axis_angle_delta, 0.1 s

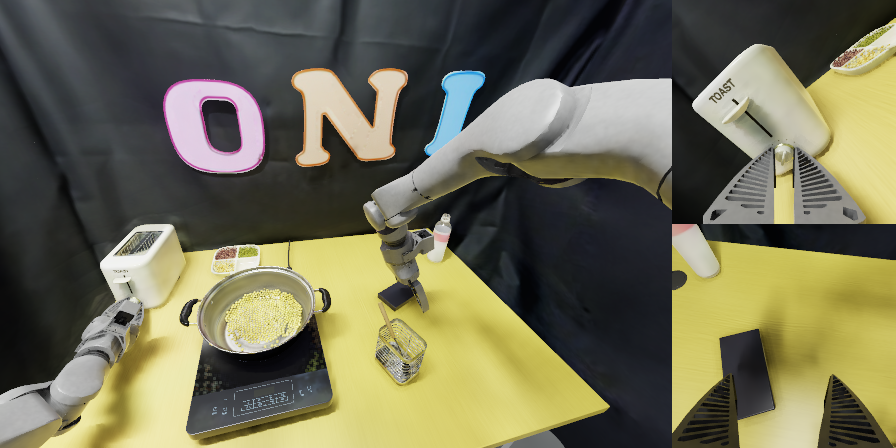R 470 -238 78, 16 -38 -91, -93 -36 -2, 119. L 445 566 46, 90 32 -29, 8 -78 -62, 24. Base. Camera -119 27 654, 86 -4 -50, -3 -100 4

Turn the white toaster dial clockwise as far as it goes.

right position: 0.0 0.0 0.0; gripper: 12.0
left position: 0.1 -0.1 0.0; rotation: 0.99 0.10 0.08 1.9; gripper: 2.0
base: 0.0 0.0 0.1
